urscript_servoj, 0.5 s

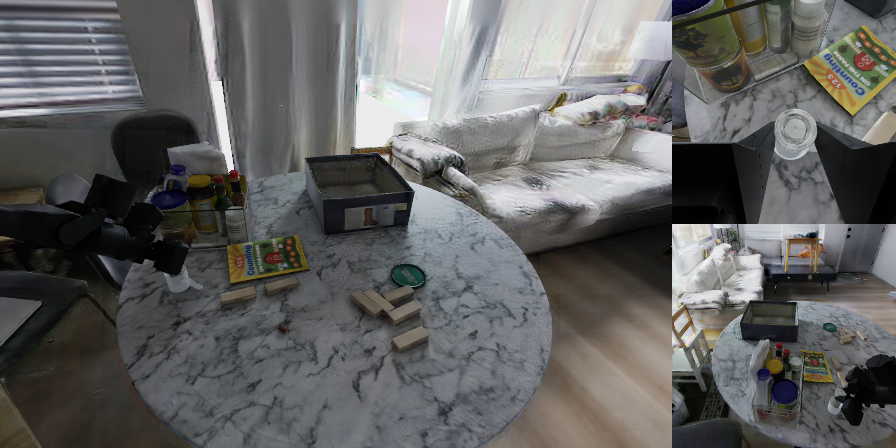R joints 13 88 48 -7 -1 -1, 391 94 98, 66 17 -73, 25 -97 0, 30. Camera 136 -512 561, 69 46 -56, 57 -82 3
servoj([0.2328, 1.5438, 0.8415, -0.1175, -0.0090, -0.0154])
rq_move(165)

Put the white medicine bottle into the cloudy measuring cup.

servoj([0.2308, 1.5628, 0.8173, -0.0743, -0.0153, -0.0176])
rq_move(177)
